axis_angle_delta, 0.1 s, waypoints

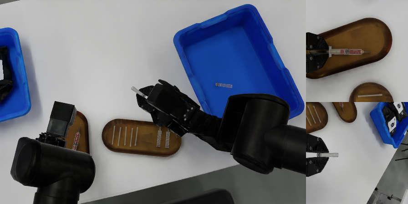R 443 -31 123, 57 44 -69, 67 -74 9, 8. L 341 195 24, 0 0 -100, -46 -89 0, 7. Camera 255 -4 1021, 18 -5 -98, -25 -97 0

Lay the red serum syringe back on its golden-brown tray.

right position: -0.1 -2.1 -1.2; rotation: 0.68 0.63 -0.37 26.9; gripper: 0.0
left position: -0.1 -0.1 -0.2; rotation: -0.74 -0.35 0.58 0.3; gripper: 0.0
